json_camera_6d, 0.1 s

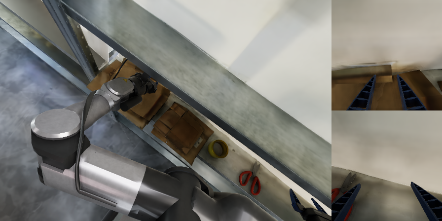R 605 381 637, 20 -46 87, 92 40 0, 101. L -65 -158 756, 38 -39 84, 79 60 -9, 41. Camera 735, 18 -35 -92
{"right": {"position": [0.605, 0.381, 0.637], "rotation": [0.348, -0.794, -0.498, 0.917, 0.400, 0.003], "gripper": 0.101}, "left": {"position": [-0.065, -0.158, 0.756], "rotation": [0.471, -0.700, -0.536, 0.794, 0.601, -0.087], "gripper": 0.041}}

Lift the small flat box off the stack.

{"right": {"position": [0.605, 0.381, 0.637], "rotation": [0.348, -0.794, -0.498, 0.917, 0.400, 0.003], "gripper": 0.101}, "left": {"position": [-0.104, -0.203, 0.763], "rotation": [0.490, -0.719, -0.492, 0.802, 0.593, -0.068], "gripper": 0.042}}
